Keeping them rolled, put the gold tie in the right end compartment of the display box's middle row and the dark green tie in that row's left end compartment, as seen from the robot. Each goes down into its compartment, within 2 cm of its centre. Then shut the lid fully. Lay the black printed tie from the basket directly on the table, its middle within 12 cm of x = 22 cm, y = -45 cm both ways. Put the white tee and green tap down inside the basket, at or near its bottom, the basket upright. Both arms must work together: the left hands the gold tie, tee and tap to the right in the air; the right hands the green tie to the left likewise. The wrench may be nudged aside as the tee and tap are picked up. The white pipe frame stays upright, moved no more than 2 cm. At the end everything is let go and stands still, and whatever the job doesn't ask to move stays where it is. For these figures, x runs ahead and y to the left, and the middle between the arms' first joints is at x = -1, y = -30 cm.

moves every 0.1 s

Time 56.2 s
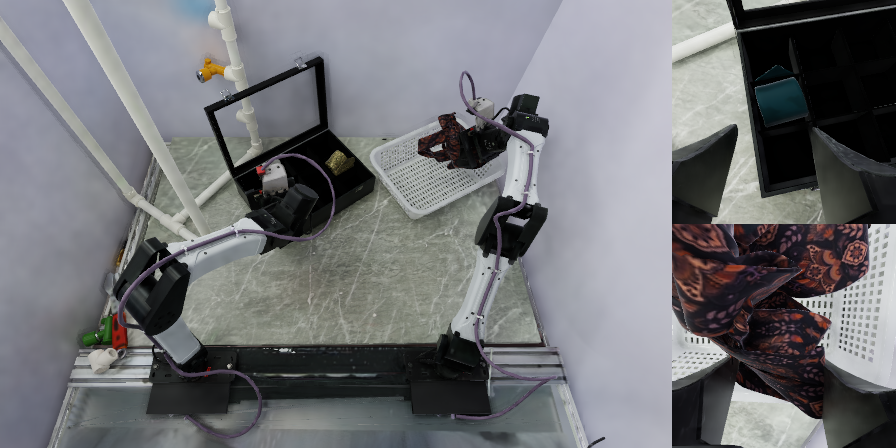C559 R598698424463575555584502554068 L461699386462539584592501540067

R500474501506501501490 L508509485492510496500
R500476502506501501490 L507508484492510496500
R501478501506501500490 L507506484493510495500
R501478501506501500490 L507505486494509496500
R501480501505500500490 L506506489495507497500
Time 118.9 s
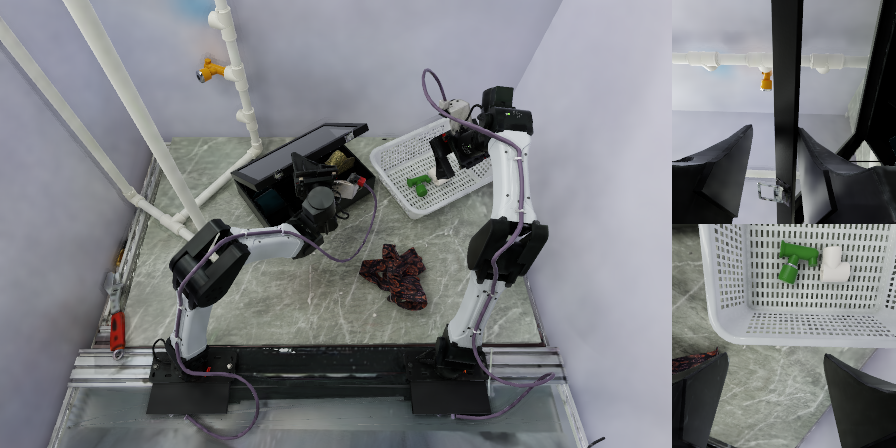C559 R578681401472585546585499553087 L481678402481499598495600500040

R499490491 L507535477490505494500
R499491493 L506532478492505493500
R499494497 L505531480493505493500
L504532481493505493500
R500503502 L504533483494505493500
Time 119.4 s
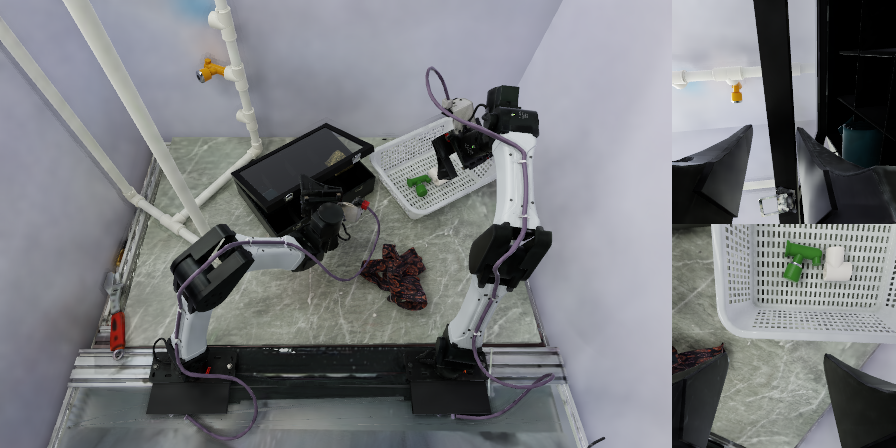C559 R577678398471583547584499554087 L485692396489511599495599488040

R501503503 L503534484494504493500
R501503503 L502534485495503494500
R501503503 L502535487496502495500
R501503503 L502535489496502496500
R501503503 L501535490496502497500
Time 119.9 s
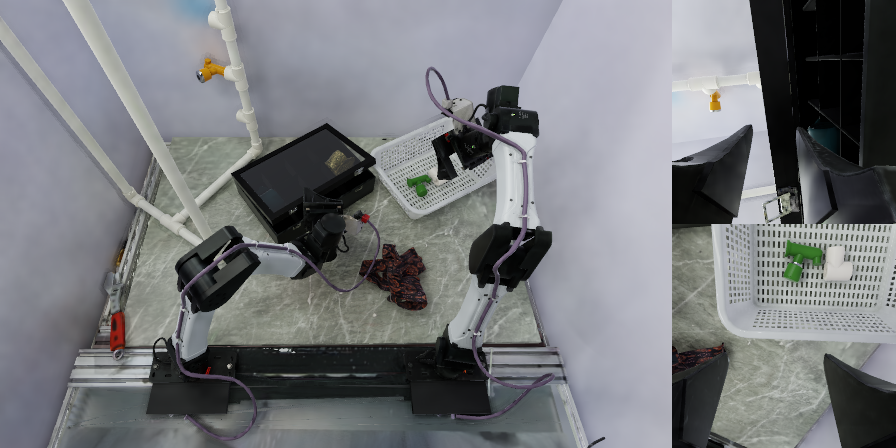C559 R577678398471583547584499554087 L487703393495519598497598481040

R501503503 L500530491497502496500
R501503503 L500524491499501495500
R501503502 L501517488500500495500
R501502502 L503513486501500495500
L507509481501499495500
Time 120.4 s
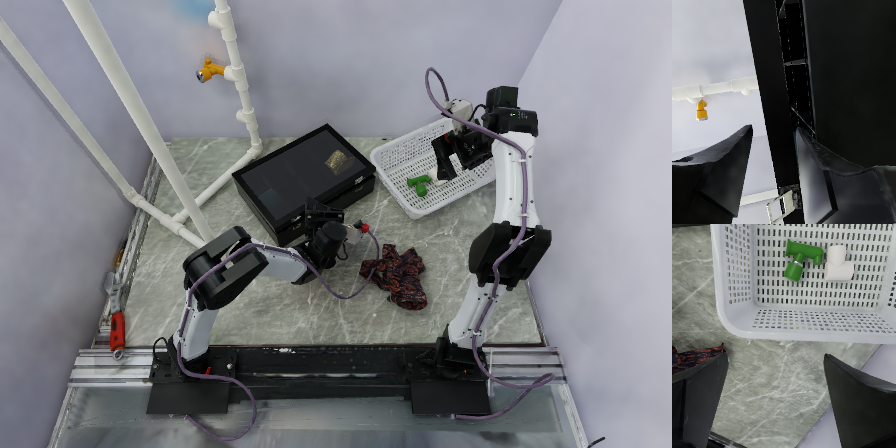C559 R577679398470584546584500554087 L488710391498522597496597477040

L509506478502499495500
L510502476502498496500
L508500475502497496500
L506489476502495497500
L503481478501494496500
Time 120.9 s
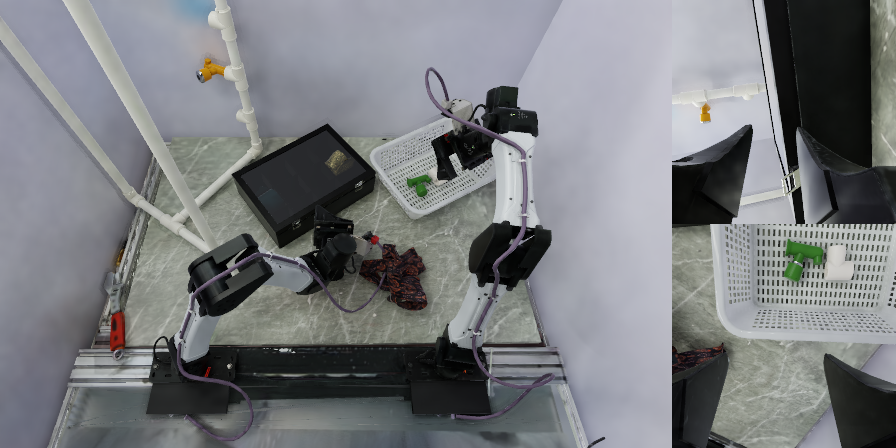C559 R577679398470584546584500554087 L495711384501522598496597478040

L498481484501494497500
L497472487502494496500
L497470489502495495500
L497472489502495496500
L498475489501495496500
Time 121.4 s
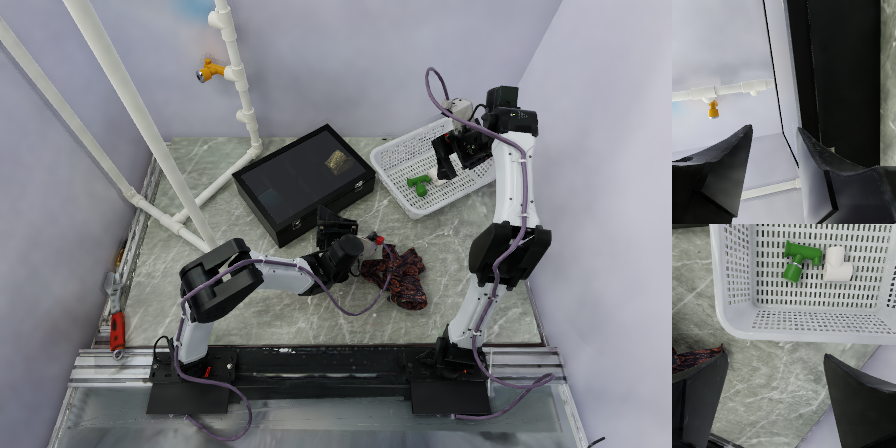C559 R577679399471584546584500554087 L497704381500522598496597478040

L497481491501495496500
L495485492501495497500
L494486492501496497500
L495485492502496497500
L496482492502496496500
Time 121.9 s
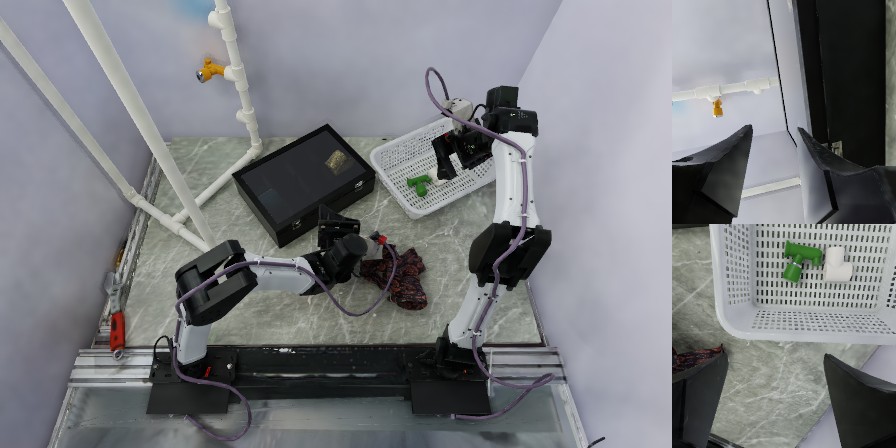C559 R577679399471584546584499554087 L498701379500523597495597477040

L497480492502496496500
L497481492502496496500
L495484493502496496500
L494488494502496496500
L493490495502495496500
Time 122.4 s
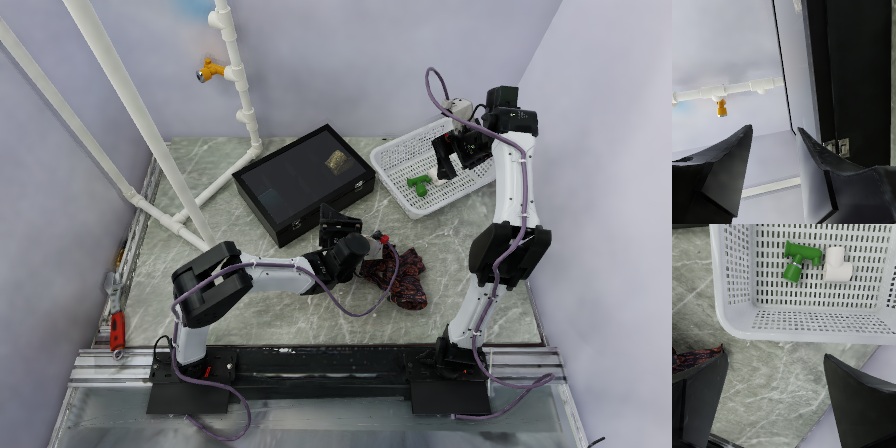C559 R577679399471584546584499554087 L499698378500523597495597477040

L494491495502495496500
L494490495502495495500
L495491496502496495500
L496492497502498496500
L498496499
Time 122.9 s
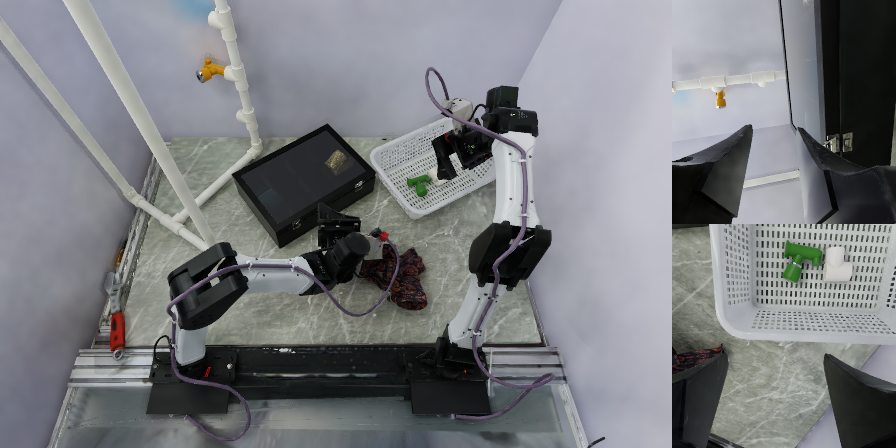C559 R577679399471584546584499554087 L497696377497521598500598479040

hold
L500503500
L501504500
L501504500
L501504500
L501504500
L500504500
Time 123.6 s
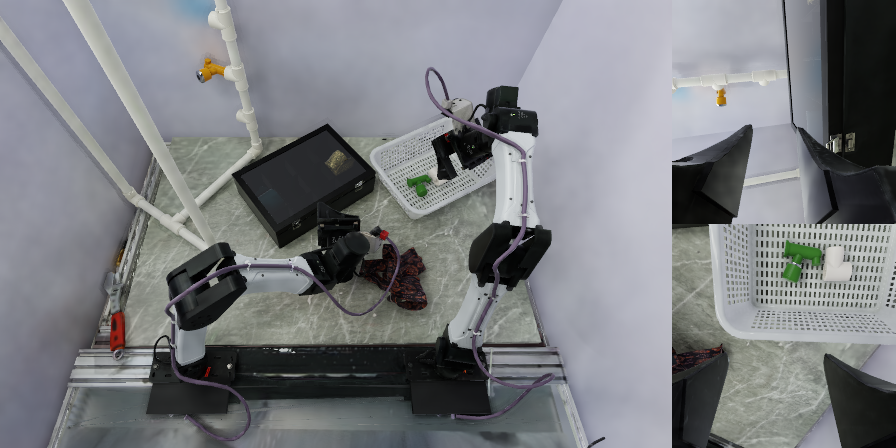C559 R577679399471584546584499554087 L497695377497520598502598480040

L500504500
L500505500
L500505500
L500505500
L500505500
L500505500
L500504500
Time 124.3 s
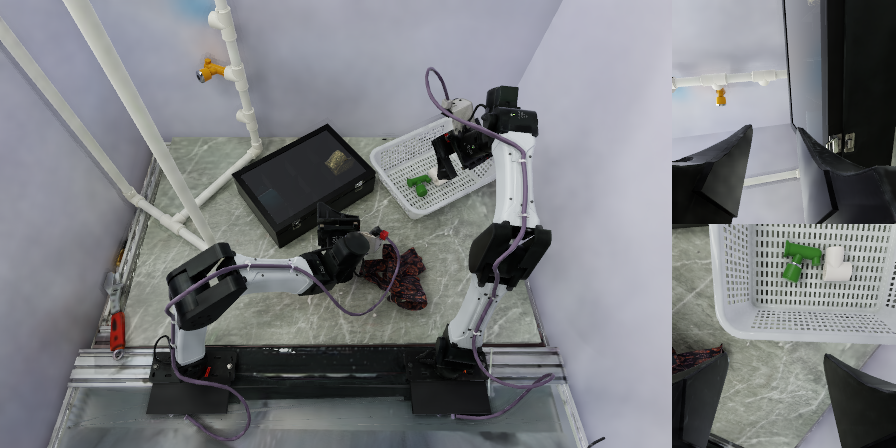C559 R577679399471584546584499554087 L497695377497520598502598480040

L500504500
L501503500
L501503500
L501502500
hold
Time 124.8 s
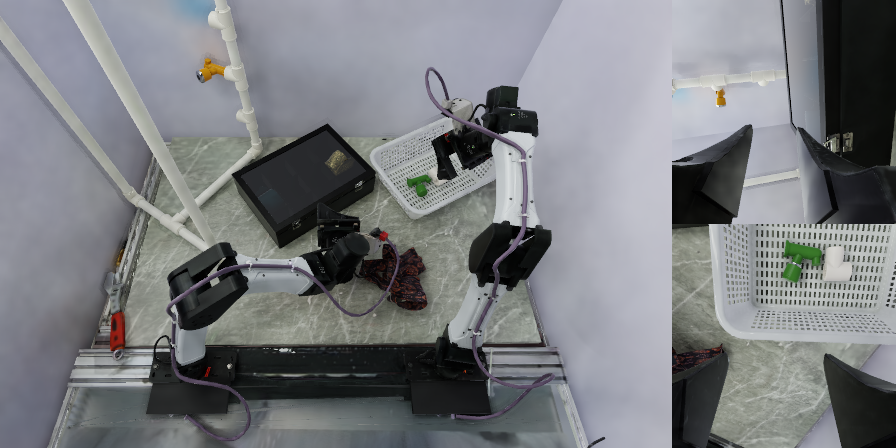C559 R577679399471584546584499554087 L497696377497521598500598479040

hold
hold
hold
hold
hold
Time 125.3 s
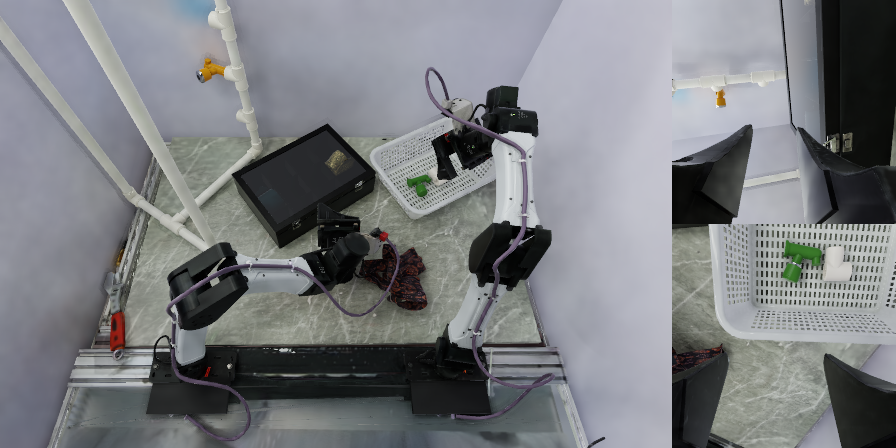C559 R577679399471584546584499554087 L497696377497521598500598479040

hold
hold
hold
hold
hold
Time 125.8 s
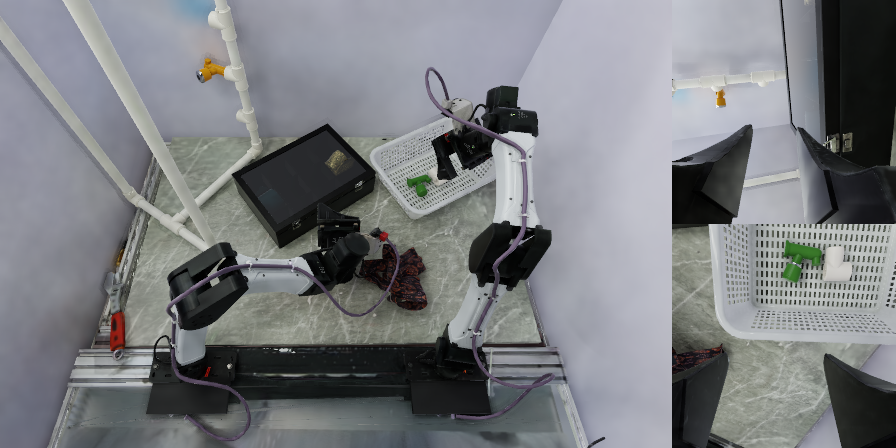C559 R577679399471584546584499554087 L497696377497521598500598479040

hold
hold
hold
hold
hold
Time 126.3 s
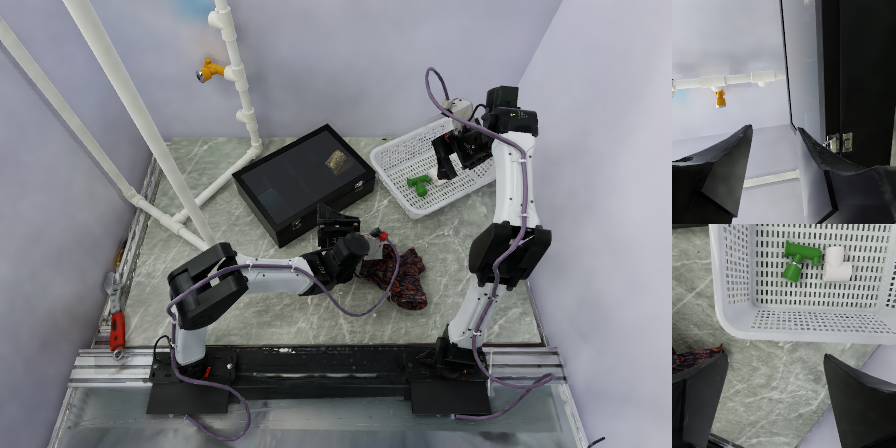C559 R577679399471584546584499554087 L497696377497521598500598479040

done
